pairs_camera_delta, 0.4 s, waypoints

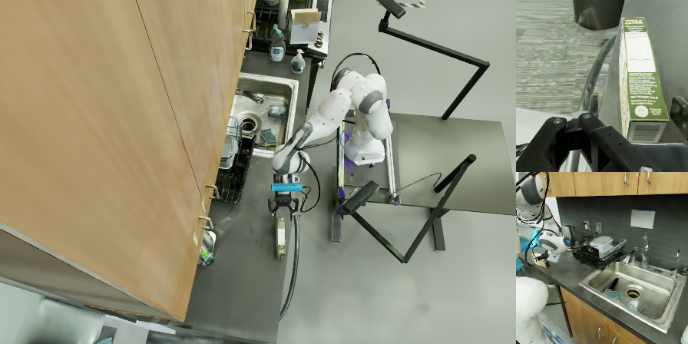R 117 221 1725, 1 100 6, -100 1 0, 70. Camera 1856, 1 -45 -89

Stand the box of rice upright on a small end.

position x=-10 y=+25 z=+2 rotation rx=-1.3 ry=+0.0 rz=+1.0 grip=-1
